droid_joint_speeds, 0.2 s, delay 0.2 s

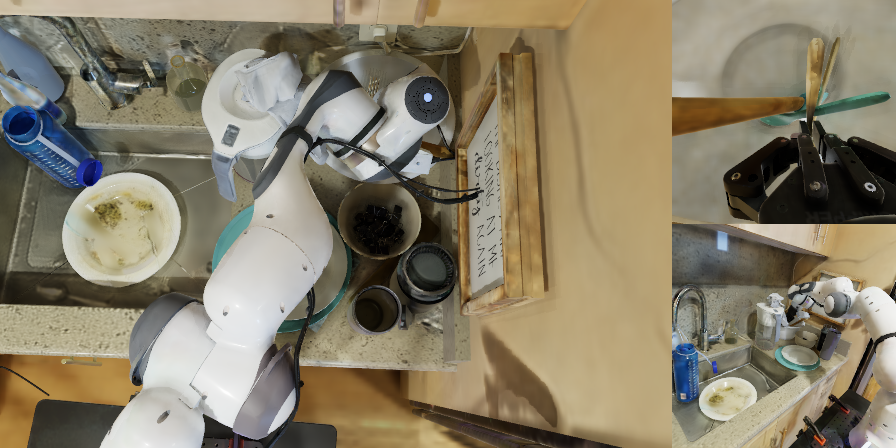R joints -27 60 -3 -53 26 125 -41, 780 -337 249, 35 17 -92, -3 98 18, 11. Camera 269 -287 1276, 27 1 -96, 6 -100 1

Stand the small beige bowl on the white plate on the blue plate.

[0.00, 0.00, 0.00, 0.00, 0.00, 0.00, 0.00, 1.00]
